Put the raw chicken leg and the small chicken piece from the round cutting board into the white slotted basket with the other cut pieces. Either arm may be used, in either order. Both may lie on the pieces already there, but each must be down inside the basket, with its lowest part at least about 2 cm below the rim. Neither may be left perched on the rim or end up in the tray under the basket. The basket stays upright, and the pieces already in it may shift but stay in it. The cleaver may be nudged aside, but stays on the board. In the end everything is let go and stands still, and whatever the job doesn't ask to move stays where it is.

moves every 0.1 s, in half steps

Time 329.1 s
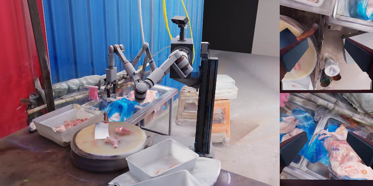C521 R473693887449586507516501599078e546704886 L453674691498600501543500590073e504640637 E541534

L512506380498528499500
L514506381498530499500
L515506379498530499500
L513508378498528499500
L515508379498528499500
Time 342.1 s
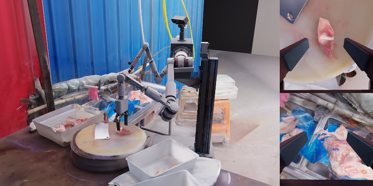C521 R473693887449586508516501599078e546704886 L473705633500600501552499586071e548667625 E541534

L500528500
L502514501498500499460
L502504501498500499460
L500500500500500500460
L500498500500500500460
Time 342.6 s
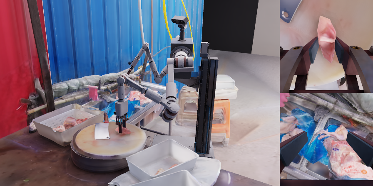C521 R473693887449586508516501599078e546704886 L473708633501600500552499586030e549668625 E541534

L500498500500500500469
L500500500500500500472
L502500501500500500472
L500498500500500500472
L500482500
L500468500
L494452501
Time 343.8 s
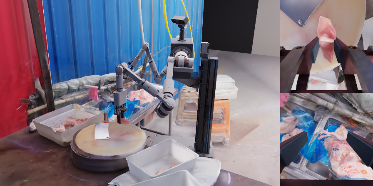C521 R473693887449586508516501599078e546704886 L471692635501600500552499585028e542659623 E541534

L494486501
L498496499
hold
hold
L480490509501502503490
L462482516500504504490
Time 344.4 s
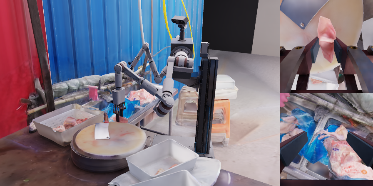C521 R473693887449586507516501599078e546704886 L468690636500600500553500585028e539656622 E541534

L434476527497504508490
L412472534496504510490
L397480539496506510490
L388488543498506511490
L386494546498506511490
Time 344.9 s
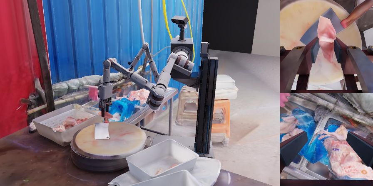C521 R472693886449586507516501599078e546704886 L443686645491600498556507583028e525644624 E541534

L386496549498506511490
L385498550498506511490
L384498552498508511490
L384498552497508512490
L385498550497506512490
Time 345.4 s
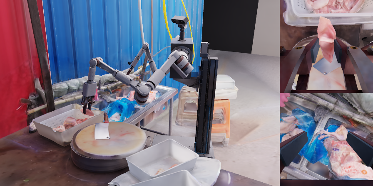C521 R472693886449586507516501599078e546704886 L413687657481598495559515579028e504645639 E541534

L387500551498506511490
L387500551498506511490
L387500551498506511490
L387502551498506511490
L396526548499506509490
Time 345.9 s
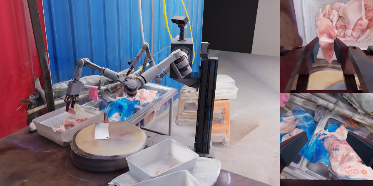C521 R472693886449586507516501599078e546704886 L383688669471596495562523575028e487642658 E541534

L404550543499506509490
L435580532
L460600522
L478596512
L486580510
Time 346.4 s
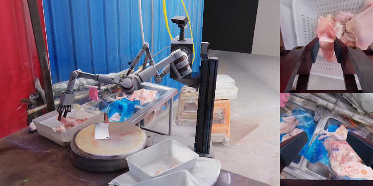C521 R473693887449586507516501599078e546704886 L369710675468595495562525574028e481644671 E541534

L491562506
L497548505
L499536502
L500530500
L500516500
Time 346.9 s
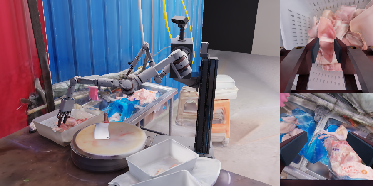C521 R473693887449586507516501599078e546704886 L367719675467594495562526574028e481647674 E541534

L502506501
hold
hold
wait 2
L500500500498500499533
L500500500498500499533
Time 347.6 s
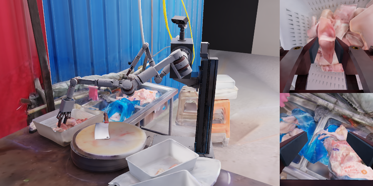C521 R473693887449586507516501599078e546704886 L367721676468595494563525574040e481648674 E541534

L499500502500500500528
L499498502500500500510
hold
hold
hold
L503480499
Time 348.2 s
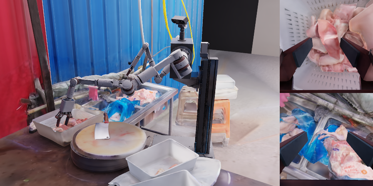C521 R473693887449586507516501599078e546704886 L368720676469595494563525574059e481647674 E541534

L507460500
L508430503
L511410502
L509402501
L510402499
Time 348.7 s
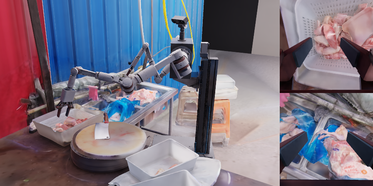C521 R473693887449586507516501599078e546704886 L371701677469595494563525573059e481642670 E541534

L509416501
L506430502
L504450500
L503466499
L502484501e497504508
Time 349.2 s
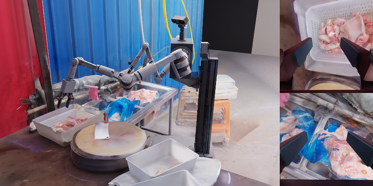C521 R473693887449586507516501599078e546704886 L372687676468595494563526573059e480636669 E541534

L500494500e497508508
hold
hold
hold
hold
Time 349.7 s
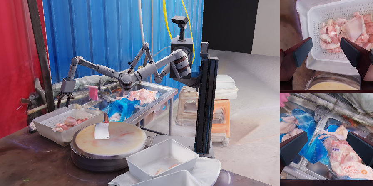C521 R473693887449586507516501599078e546704886 L372686676468595494562526574059e480637669 E541534

hold
hold
hold
hold
hold
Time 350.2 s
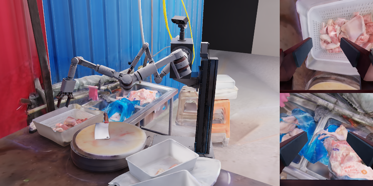C521 R473693887449586507516501599078e546704886 L372686676468595494562526574059e480637669 E541534

hold
hold
hold
hold
hold
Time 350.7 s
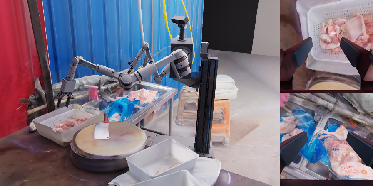C521 R473693887449586507516501599078e546704886 L372686676468595494562526574059e480637669 E541534

done
